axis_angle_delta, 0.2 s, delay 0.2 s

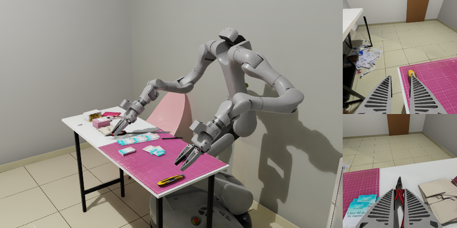R 657 -188 38, 73 8 -68, 10 -99 0, 25. L 486 467 119, 74 6 -66, 9 -100 0, 47. Camera 982 1679 841, -33 -88 -34, -94 35 0

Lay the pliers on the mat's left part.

right position: 0.0 0.1 2.1; rotation: -0.46 -0.17 0.87 0.1; gripper: 0.0
left position: 0.0 0.0 0.0; gripper: 4.8
